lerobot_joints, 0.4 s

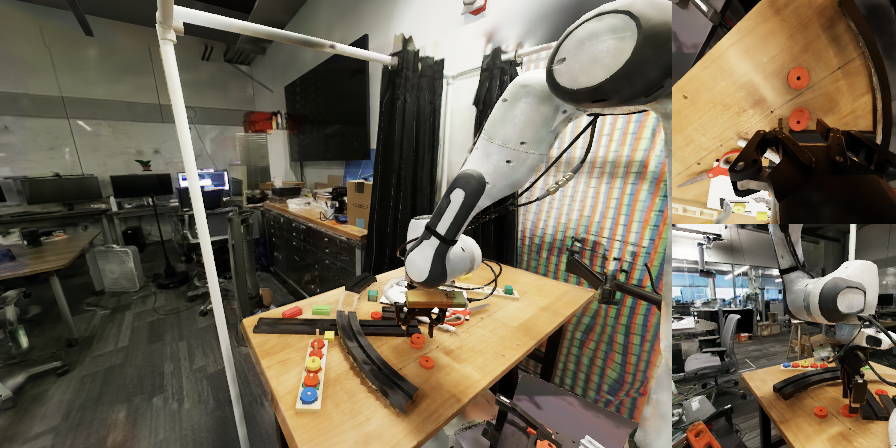R joints -14 12 0 -146 -2 159 33, 441 -114 36, -1 -1 -100, 72 69 -1, 59. Camera 128 480 524, 72 -65 -24, -68 -73 -3
{"j1.pos": -14.1, "j2.pos": 12.0, "j3.pos": -0.3, "j4.pos": -146.3, "j5.pos": -1.6, "j6.pos": 159.4, "j7.pos": 33.0, "grip.pos": 71}

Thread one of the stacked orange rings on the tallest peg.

{"j1.pos": -15.1, "j2.pos": 11.3, "j3.pos": 0.4, "j4.pos": -146.3, "j5.pos": -0.3, "j6.pos": 158.9, "j7.pos": 31.0, "grip.pos": 71}
